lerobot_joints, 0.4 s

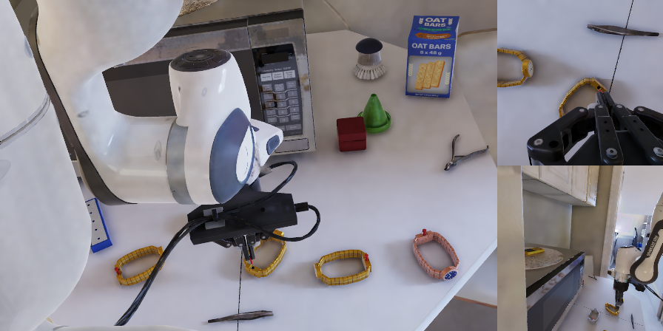R joints 6 12 -5 -156 2 168 -16, 397 5 52, 0 0 -100, -31 95 0, 5. Camera -101 -184 691, 71 23 -66, 17 -97 -15
{"j1.pos": 5.9, "j2.pos": 12.3, "j3.pos": -4.7, "j4.pos": -155.8, "j5.pos": 1.7, "j6.pos": 168.5, "j7.pos": -16.2, "grip.pos": 5}

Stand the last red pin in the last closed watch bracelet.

{"j1.pos": 5.8, "j2.pos": 14.0, "j3.pos": -4.3, "j4.pos": -155.2, "j5.pos": 2.3, "j6.pos": 169.4, "j7.pos": -16.6, "grip.pos": 0}
